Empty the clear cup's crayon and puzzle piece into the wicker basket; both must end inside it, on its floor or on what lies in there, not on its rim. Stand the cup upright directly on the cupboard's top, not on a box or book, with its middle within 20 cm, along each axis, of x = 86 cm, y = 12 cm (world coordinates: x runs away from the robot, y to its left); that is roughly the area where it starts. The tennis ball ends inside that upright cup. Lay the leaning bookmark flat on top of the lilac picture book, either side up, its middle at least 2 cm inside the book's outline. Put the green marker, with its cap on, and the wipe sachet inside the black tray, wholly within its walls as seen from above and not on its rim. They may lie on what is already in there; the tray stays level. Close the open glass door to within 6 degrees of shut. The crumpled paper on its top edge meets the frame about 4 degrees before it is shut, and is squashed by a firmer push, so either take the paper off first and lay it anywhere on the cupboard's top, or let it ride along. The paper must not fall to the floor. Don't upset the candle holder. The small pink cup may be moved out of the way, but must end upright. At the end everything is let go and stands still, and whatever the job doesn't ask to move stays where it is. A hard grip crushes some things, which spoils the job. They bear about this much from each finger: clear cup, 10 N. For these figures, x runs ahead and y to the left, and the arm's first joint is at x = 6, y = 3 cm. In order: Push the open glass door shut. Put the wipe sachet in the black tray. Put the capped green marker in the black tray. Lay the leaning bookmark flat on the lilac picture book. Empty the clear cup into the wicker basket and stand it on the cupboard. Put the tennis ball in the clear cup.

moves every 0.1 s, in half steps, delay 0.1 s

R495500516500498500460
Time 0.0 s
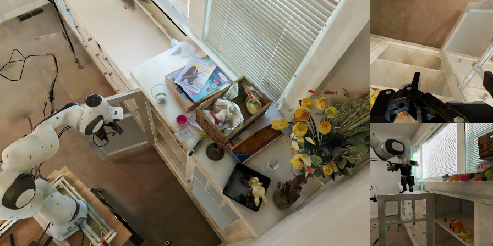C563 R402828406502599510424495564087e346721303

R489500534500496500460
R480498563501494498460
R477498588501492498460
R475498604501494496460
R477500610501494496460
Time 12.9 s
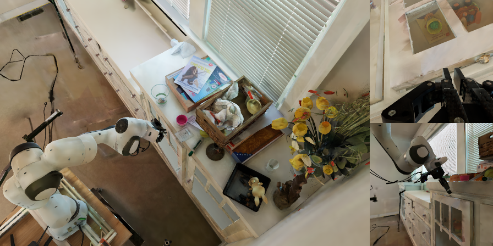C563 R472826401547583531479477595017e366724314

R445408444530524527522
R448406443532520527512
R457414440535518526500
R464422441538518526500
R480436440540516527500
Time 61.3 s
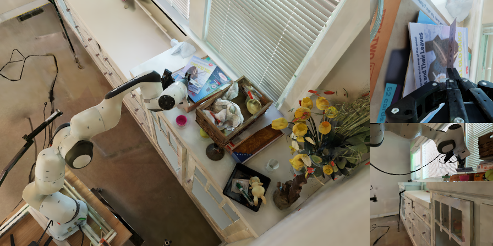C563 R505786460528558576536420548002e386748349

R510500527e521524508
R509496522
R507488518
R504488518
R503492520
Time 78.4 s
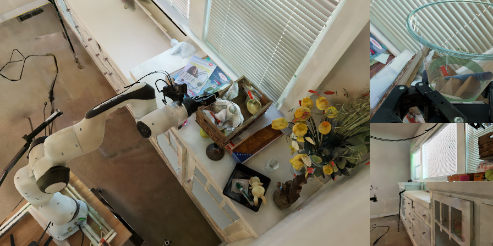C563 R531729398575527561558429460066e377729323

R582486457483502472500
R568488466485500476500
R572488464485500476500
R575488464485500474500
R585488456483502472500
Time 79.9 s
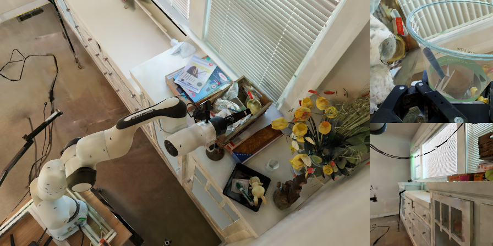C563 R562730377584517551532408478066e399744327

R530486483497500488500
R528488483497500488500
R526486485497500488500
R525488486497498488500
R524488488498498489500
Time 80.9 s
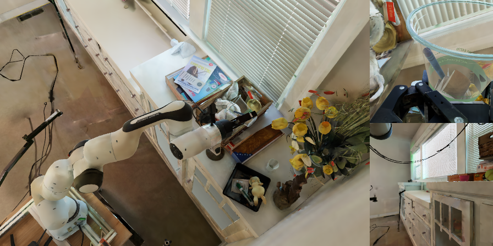C563 R567729375586514550526405481066e404749327

R508492493
R506496495
R504498498
hold
hold
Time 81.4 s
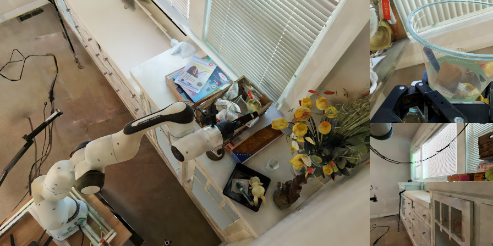C563 R568728374586511550523405481066e405750327

hold
hold
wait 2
R500500497495500496500
R501500496492500491500
R502498491484500481500
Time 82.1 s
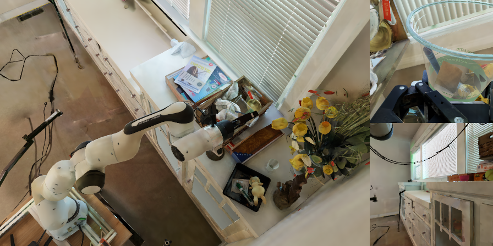C563 R568728374586511551522404483066e405750327

R504496488476502472500
R505494484472502464500
R506494482470504463500
R505492484470504463500
R504492485471504466500
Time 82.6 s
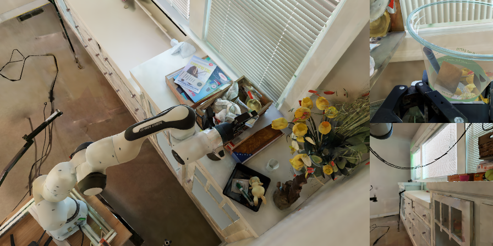C563 R569728373586502551504400496066e406751326

R500490490472504467500
R498488493474504471500
R495488496476504472500
R493488500476504475500
R493490500478504476500
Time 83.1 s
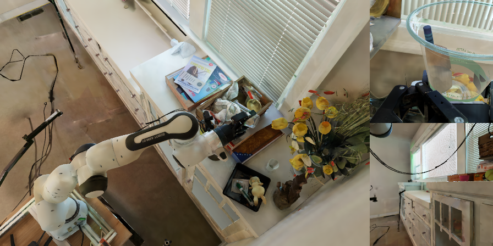C563 R569726372586492551483402514066e407751324

R491490498480502477500
R492490497482502481500
R492490497485500484500
R491488498486498485500
R490488500487498488500
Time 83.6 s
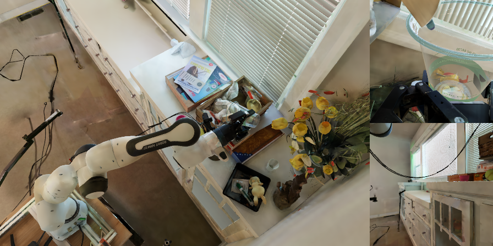C563 R569725371585486550471407524066e407751323

R490490500488498489500
R490490500490498490500
R490494500492498494500
R490496500495500496500
R490498500
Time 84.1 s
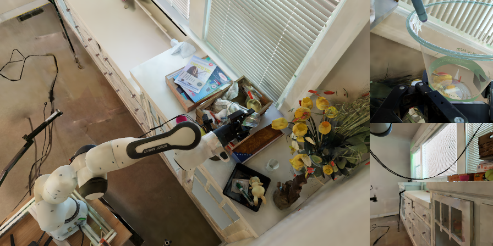C563 R569724371584484551466410528066e407751322

R492500501
R492500501
R492500501
R493502500
R493506500
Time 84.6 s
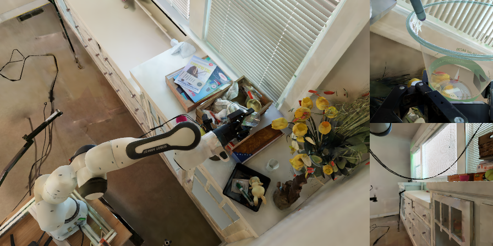C563 R568723371584483551465411529066e407750322

R496508499
R497506500
R497504500
hold
hold
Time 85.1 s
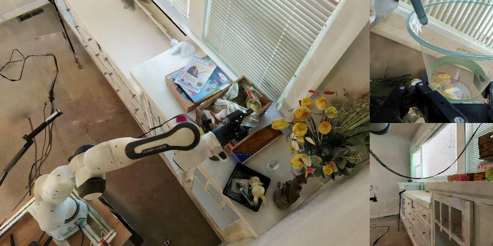C563 R568723371584484551465411529066e406749322

hold
hold
hold
R497500498
R494500495
R483500490
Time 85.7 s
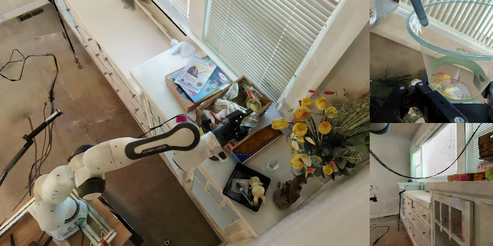C563 R567724371584484551465411529066e405748321

R473500482
R465500476
R460500473
R457502470
R457504470
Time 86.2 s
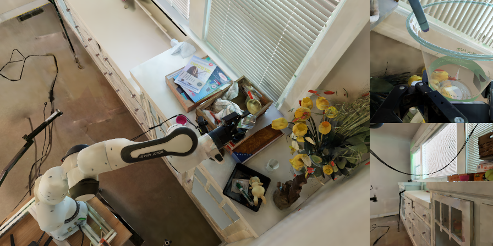C563 R563723368584483551465411529066e401743319

R457508470
R460508470
R470508477
R474506478
R477506480
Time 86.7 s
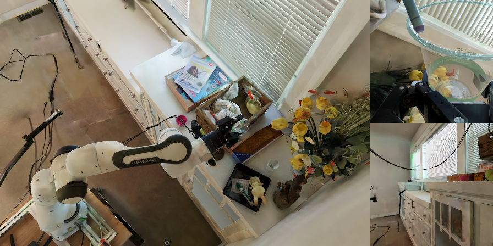C563 R557723364584484551465411529066e393736315

R480506480
R484504481
R486502479
R486500479
R487500480
